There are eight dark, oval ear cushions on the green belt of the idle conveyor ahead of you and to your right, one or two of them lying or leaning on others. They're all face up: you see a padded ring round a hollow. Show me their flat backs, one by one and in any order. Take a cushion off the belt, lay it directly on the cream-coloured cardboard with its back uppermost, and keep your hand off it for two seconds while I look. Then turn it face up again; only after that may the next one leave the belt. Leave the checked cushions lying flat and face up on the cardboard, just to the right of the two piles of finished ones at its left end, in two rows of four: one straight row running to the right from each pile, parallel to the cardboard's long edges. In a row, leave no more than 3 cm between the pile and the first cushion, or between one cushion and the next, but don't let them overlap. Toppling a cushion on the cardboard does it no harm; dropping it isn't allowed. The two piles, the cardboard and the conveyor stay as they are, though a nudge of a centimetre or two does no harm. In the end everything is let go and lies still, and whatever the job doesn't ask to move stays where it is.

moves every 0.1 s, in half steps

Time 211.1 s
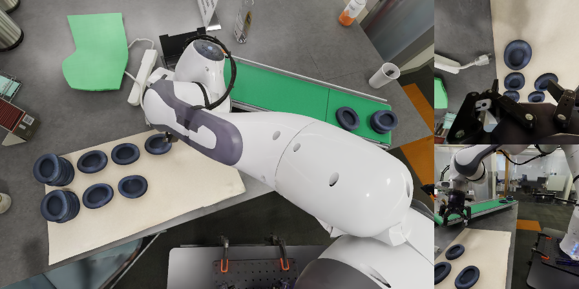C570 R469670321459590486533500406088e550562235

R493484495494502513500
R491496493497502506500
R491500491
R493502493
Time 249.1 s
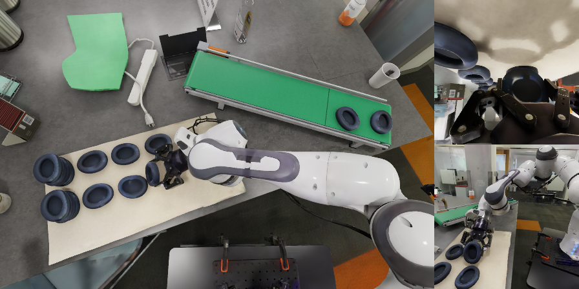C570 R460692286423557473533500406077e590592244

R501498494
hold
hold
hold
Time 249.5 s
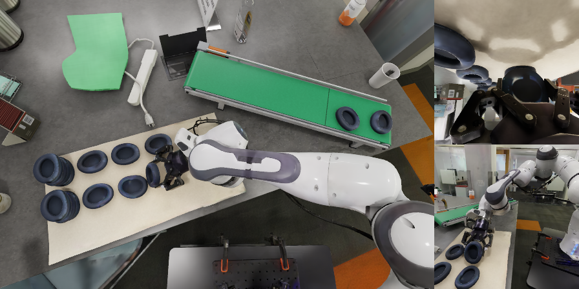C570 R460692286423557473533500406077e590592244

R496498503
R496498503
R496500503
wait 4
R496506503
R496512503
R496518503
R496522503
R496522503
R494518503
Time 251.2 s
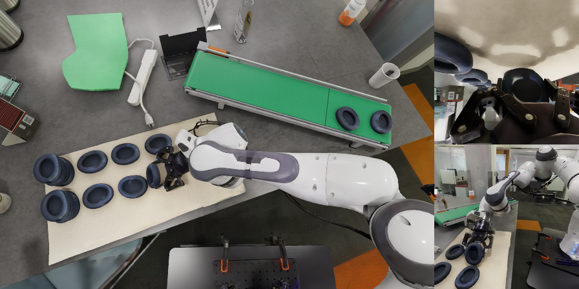C570 R460694285422557473532499405077e590593244

R497506506
R499502504
hold
hold
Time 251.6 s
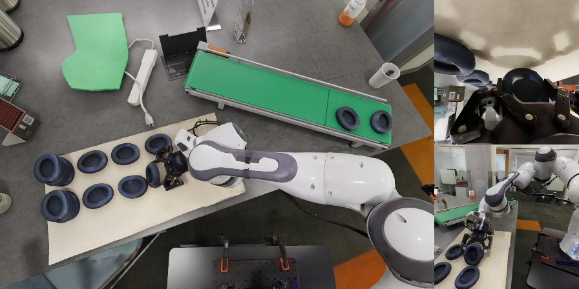C570 R460695286422557473532499405077e590595245

hold
R502498500500500500514
R502498500500500500511
R502498500500500500511
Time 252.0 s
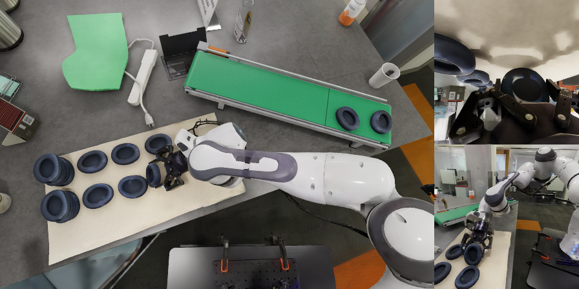C570 R460695286422557473532499405085e590595245

R502498500500500500506
hold
hold
hold
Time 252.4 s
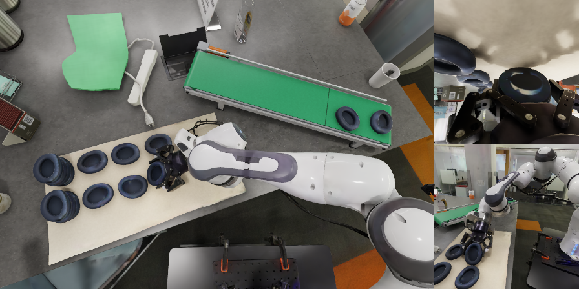C570 R460695286422557473532499405088e590595245

hold
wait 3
R521482505
R540464511
R557432517504498487500
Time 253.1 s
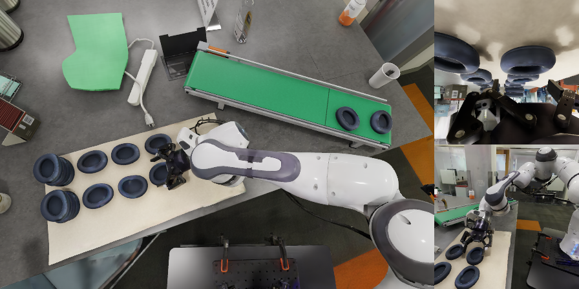C570 R462693288421556475531500405088e591593243

R568410513507496475500
R565400504511496458500
R558404492513496444500
R552414483513498434500
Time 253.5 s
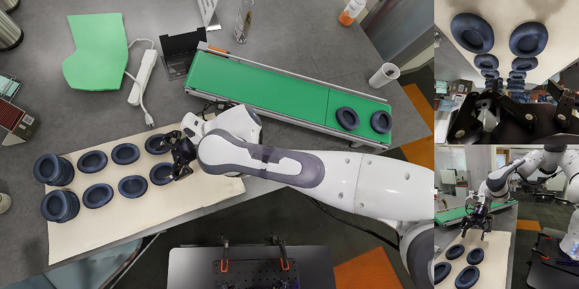C570 R468677293428566478532503405088e590579235

R552424483513498430500
R552440485512500436500
R553452489511502442500
R547474492507504459500
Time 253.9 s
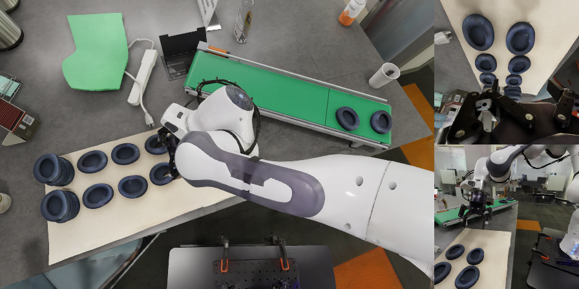C570 R471666292447583483534502406088e578560225

R540492495504504471500
R531502494500504482500
R523506493496504488500
R517504492497504492500
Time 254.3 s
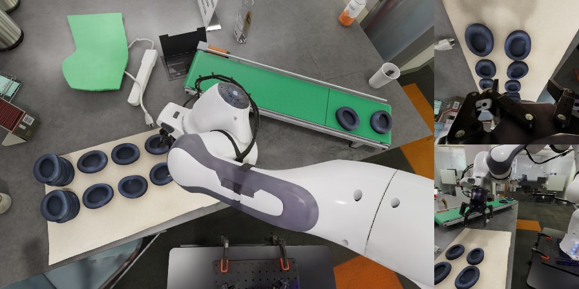C570 R474665292453587485534502406088e574555221

R515502494497504492500
R511500494497504494500
R505498495
R502498498
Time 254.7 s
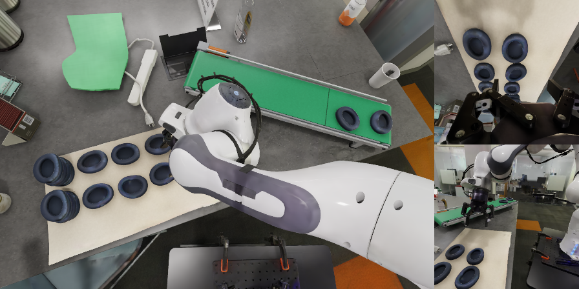C570 R476666292455588484532500405088e574555220

hold
hold
hold
hold
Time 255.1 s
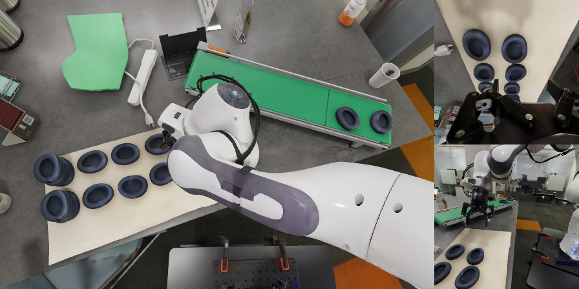C570 R476666291455588484532499405088e573555220

hold
R508502511498504500500e502502502
R535506540496514503500e506504503
R581512580494532503500e513508504
R638516629491550505500e521512507
R693518666489570509500e527516509
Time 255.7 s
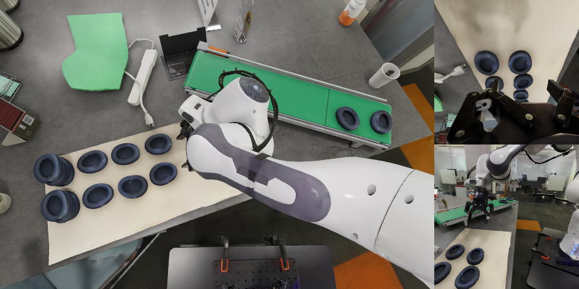C570 R490668303454588489516497401088e575555219

R750520685489584511500e533518508
R685512633491562511500e523514509
R721510628495566511500e525516507
R764508623497576510500e525516505
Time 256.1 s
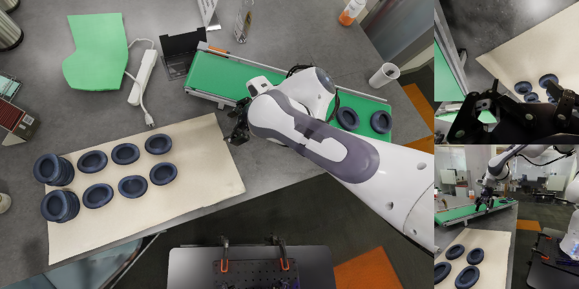C570 R527671325450587505477492403088e580557219

R708506592499558508500e517512506
R766502586501566508500e525514503
R805496567503574508500e528514500
R736496548503556506500e520512501
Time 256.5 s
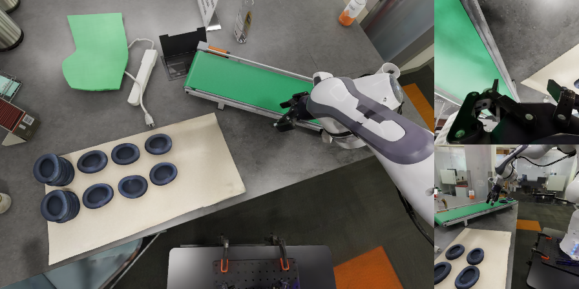C570 R571671337455586524443492418088e584558218

R772488527506560503500e524512499
R783480507508562503500e526512497
R710486501508548503500e518510500
R724480485508548501500e520512497
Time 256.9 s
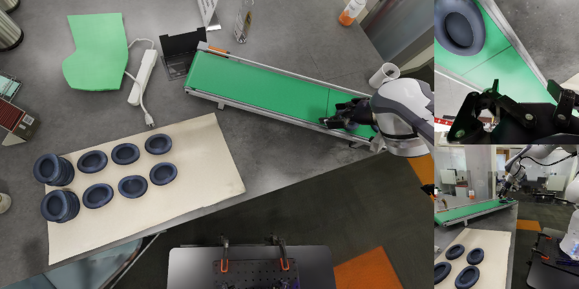C570 R614666338466585540420496440088e588559215

R706480473508544499500e520512499
R696480468510542499500e518512500
R648488472508530499500e516512502
R577504488504516501500e511512509
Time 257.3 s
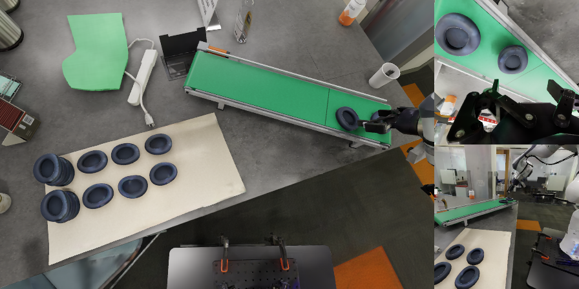C570 R643659332478584549409501458088e590559213

R522516501503504504500
R495524507
R489528508
R493528505
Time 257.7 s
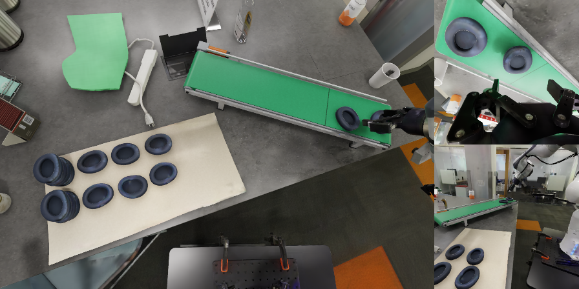C570 R645659332479584550409501459088e590559213

R494528503
R498528502
R500524502
R501516504
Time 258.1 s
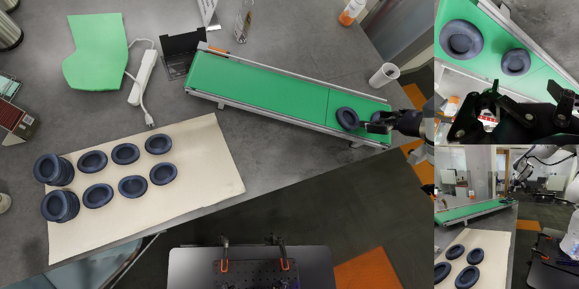C570 R644662332477584550409499459088e590560214

R503508504
R503500506
R503496506
R503496504
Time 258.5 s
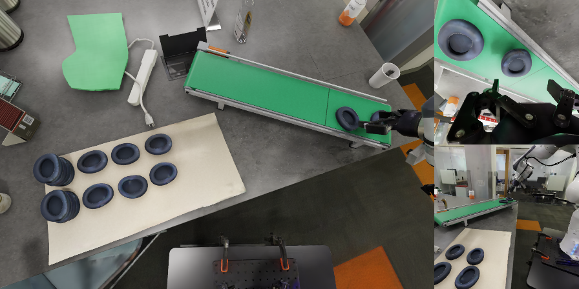C570 R644662333477584550409499459088e591560215

hold
hold
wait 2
R500522500504504503500
R500542502511506505500
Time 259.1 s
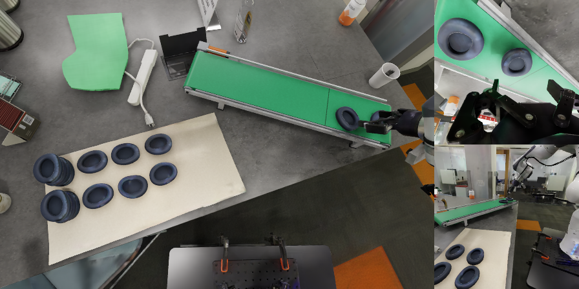C570 R644663333476583551409499459088e591561215

R500564502517508506500
R504578499519508506500
R499578506519508506500
R496570513517508504500
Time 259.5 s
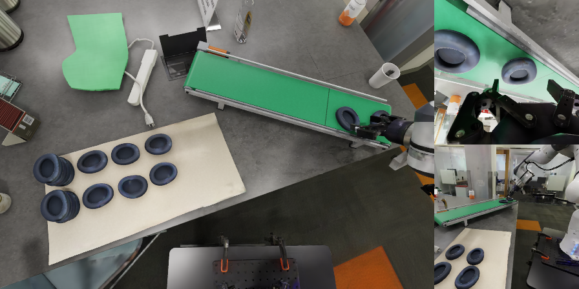C570 R644673335474577559408498462088e596565217

R496546513512506500500
R493530521508506499500
R491516527504504497500
R492508533504504497500
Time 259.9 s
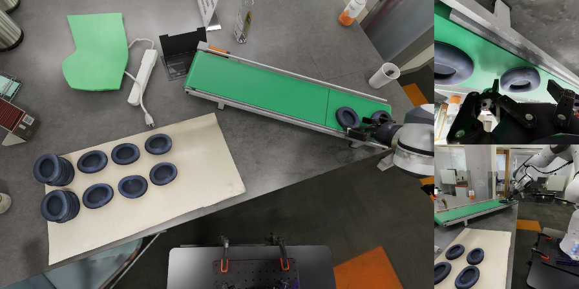C570 R642679337473574561407498462088e599569218

R496504529
R497506527
R499506524
R499506524
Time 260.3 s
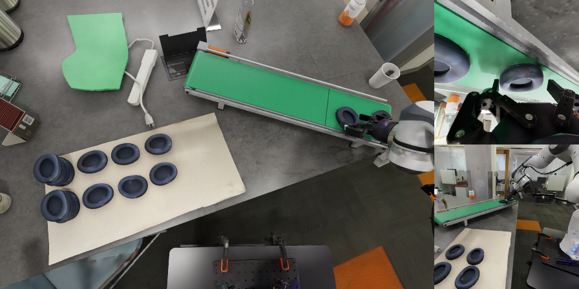C570 R641680340473574562408498462088e599570219

R499506524
R499508524499506496500
R499508524500506498500
R500506518500506498500
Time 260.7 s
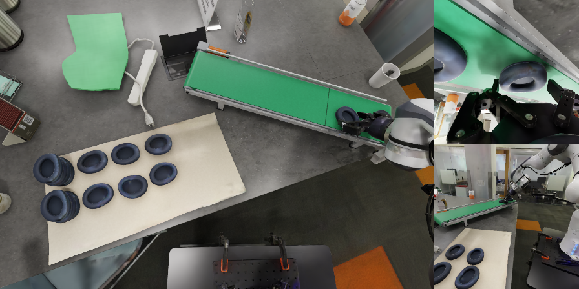C570 R639681343473573562408499462088e599572221

R504504512500506498500
R507500507498506498500
R507498505498506498500
R507498505498506498500
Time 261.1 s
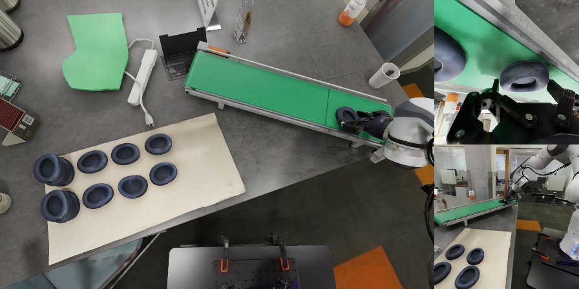C570 R640681344473573563408499462088e600572221

R504500503498506498500
R503502504
R500502502
hold
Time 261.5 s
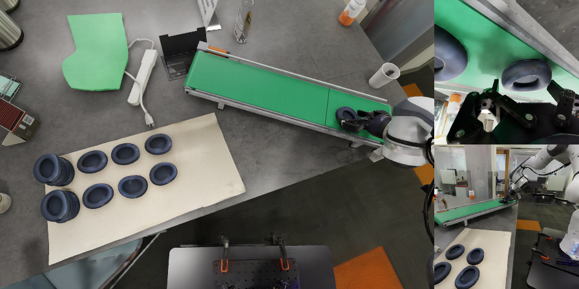C570 R640681345475574563407499464088e599573222

hold
R499502496
R499502496
R499500496
